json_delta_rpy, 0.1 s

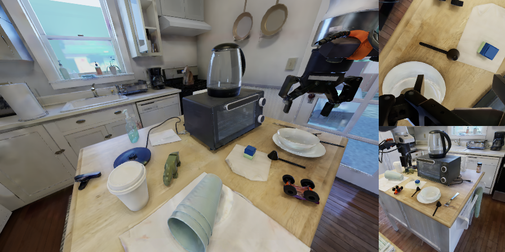R 427 -48 195, 4 3 -100, 84 55 5, 88. Camera 381 411 351, 71 -53 -47, -63 -77 -7

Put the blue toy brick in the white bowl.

{"arm": {"position": {"x": 7.2, "y": 4.8, "z": -8.4}, "rotation": {"roll": -0.1, "pitch": 0.2, "yaw": -2.2}}}
